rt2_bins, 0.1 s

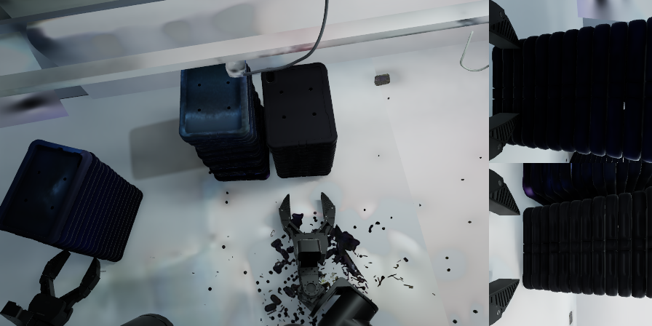R 427 122 24, 89 39 -23, 40 -91 0, 82. L 65 606 37, 95 14 -28, 15 -99 1, 83. Camera 135 55 960, 31 25 -92, 39 -92 -12

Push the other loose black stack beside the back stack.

0 128 128 128 128 128 128 63 130 129 129 128 127 126 65
